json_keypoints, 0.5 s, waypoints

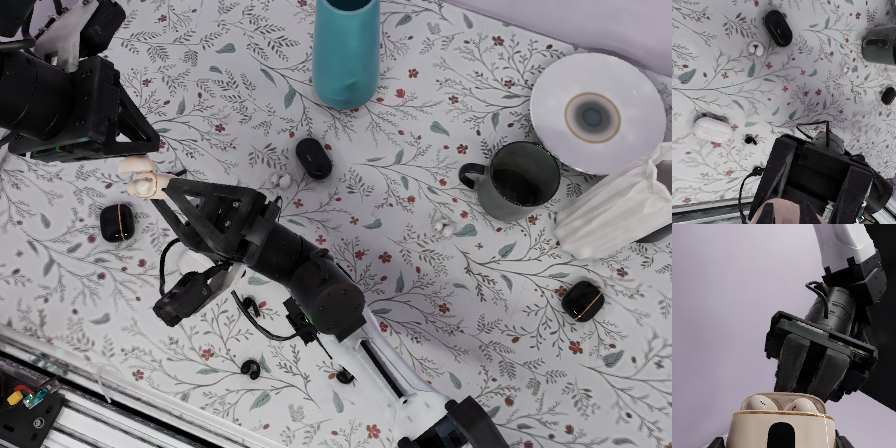R 287 194 261, 1 77 64, 0 -64 77, 54. L 315 227 291, 23 -43 -87, 26 -84 48, 12. Camera 185 -14 757, 25 10 -96, 37 -93 0
{"right": {"points": [285.5, 102.5, 184.2, 286.9, 218.1, 233.2, 286.7, 170.6, 289.7]}, "left": {"points": [286.8, 278.4, 395.4, 318.8, 213.7, 298.2, 310.4, 240.7, 282.8]}}

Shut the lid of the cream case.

{"right": {"points": [286.2, 102.5, 186.0, 287.3, 216.1, 237.9, 286.3, 170.9, 290.6]}, "left": {"points": [261.5, 282.3, 401.7, 293.2, 216.2, 305.4, 285.1, 243.0, 289.6]}}
